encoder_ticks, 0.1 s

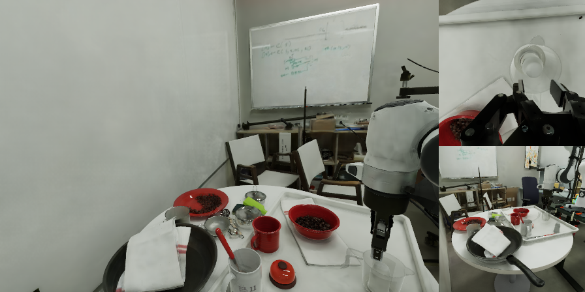R joints -2 12 -4 -156 2 168 -3, 393 -46 118, 1 -1 -100, 8 100 -1, 40. Camera 456 480 497, 56 -79 -24, -83 -56 -7
2027,2180,1999,272,2073,3957,2016,40

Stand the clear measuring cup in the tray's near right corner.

2027,2178,2000,310,2075,3912,2015,55
